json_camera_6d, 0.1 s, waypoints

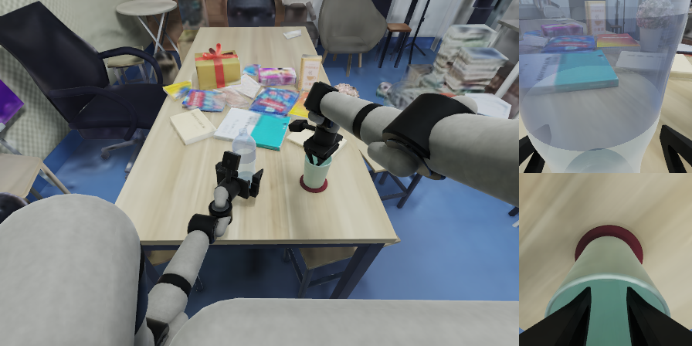R 172 -30 762, -2 68 74, 69 -52 50, 30. L -35 -17 778, 46 -57 68, 88 33 -32, 88. Base. Camera 608, 0 -70 -71
{"right": {"position": [0.172, -0.030, 0.762], "rotation": [-0.723, -0.521, 0.454, 0.690, -0.523, 0.500], "gripper": 0.030}, "left": {"position": [-0.035, -0.017, 0.778], "rotation": [0.043, -0.751, -0.658, 0.885, 0.335, -0.324], "gripper": 0.088}, "base": [0.000, 0.000, 0.000]}

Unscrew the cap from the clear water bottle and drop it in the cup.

{"right": {"position": [0.168, -0.026, 0.761], "rotation": [-0.721, -0.519, 0.459, 0.693, -0.523, 0.496], "gripper": 0.022}, "left": {"position": [-0.037, -0.021, 0.765], "rotation": [0.047, -0.751, -0.659, 0.882, 0.341, -0.326], "gripper": 0.090}, "base": [0.000, 0.000, 0.000]}
